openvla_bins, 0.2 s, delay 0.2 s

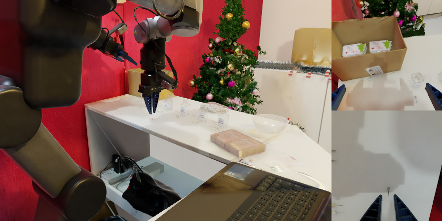R -51 -2 1121, 0 95 32, -65 24 -72, 15. L -160 -205 1274, 64 39 66, 62 24 -75, 101. Camera 383, 0 -95 -31

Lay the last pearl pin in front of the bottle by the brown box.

129 127 128 128 128 127 38 128 128 128 128 128 128 255
